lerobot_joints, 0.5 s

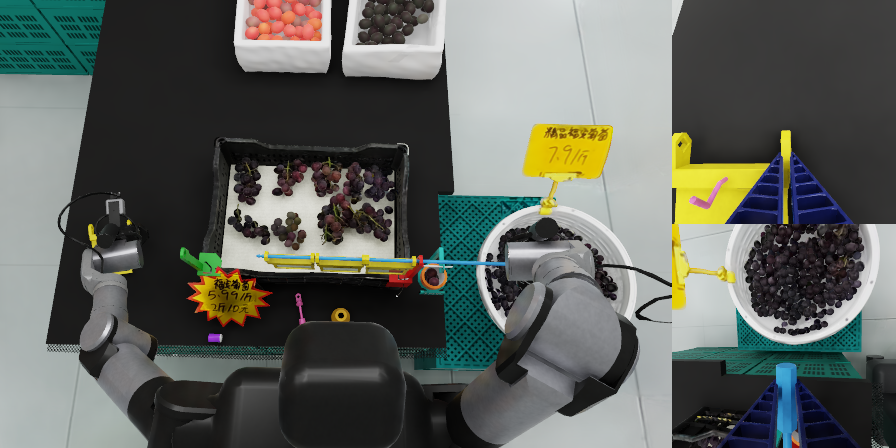R joints 14 -168 20 -123 -149 15 3, 322 -440 317, 20 -32 -93, -98 2 -21, 17. L joints -35 49 -30 -35 59 26 94, 481 563 26, 55 24 -80, 18 -97 -17, 8. Camera 79 -8 1394, 29 -1 -96, 1 -100 2
{"right_j1.pos": 14.3, "right_j2.pos": -168.0, "right_j3.pos": 20.3, "right_j4.pos": -123.2, "right_j5.pos": -148.6, "right_j6.pos": 15.2, "right_j7.pos": 3.5, "right_grip.pos": 16, "left_j1.pos": -34.9, "left_j2.pos": 49.4, "left_j3.pos": -29.9, "left_j4.pos": -34.9, "left_j5.pos": 59.2, "left_j6.pos": 26.5, "left_j7.pos": 93.6, "left_grip.pos": 8}

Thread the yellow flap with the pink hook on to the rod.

{"right_j1.pos": 14.3, "right_j2.pos": -168.0, "right_j3.pos": 20.3, "right_j4.pos": -123.2, "right_j5.pos": -148.6, "right_j6.pos": 15.2, "right_j7.pos": 3.5, "right_grip.pos": 0, "left_j1.pos": -29.1, "left_j2.pos": 58.8, "left_j3.pos": -29.2, "left_j4.pos": -54.6, "left_j5.pos": 52.0, "left_j6.pos": 34.7, "left_j7.pos": 78.4, "left_grip.pos": 0}
